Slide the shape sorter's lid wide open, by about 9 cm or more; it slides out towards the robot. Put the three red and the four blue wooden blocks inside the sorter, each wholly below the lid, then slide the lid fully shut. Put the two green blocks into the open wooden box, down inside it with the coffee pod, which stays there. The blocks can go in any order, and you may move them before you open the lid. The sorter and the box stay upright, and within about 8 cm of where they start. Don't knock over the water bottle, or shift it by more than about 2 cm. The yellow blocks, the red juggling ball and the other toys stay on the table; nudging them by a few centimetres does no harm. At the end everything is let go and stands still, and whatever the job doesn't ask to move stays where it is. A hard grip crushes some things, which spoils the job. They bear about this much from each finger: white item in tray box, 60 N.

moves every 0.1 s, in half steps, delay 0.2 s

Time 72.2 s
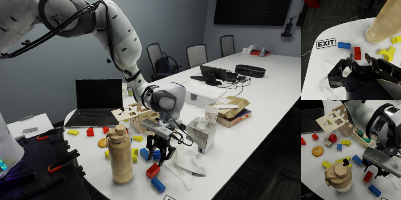C526 R505645383471590468425500566054e446498377

R503534496505498497500
R504520501505498495500
R504510503507498495500
R504504503507498495500
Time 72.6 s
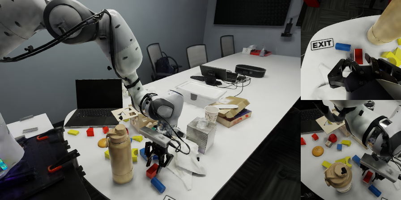C526 R503652381471590467425500566054e447502378

R502504502505498495500
R500504502505498497500
R500504502505500497500
R500502502505500497500
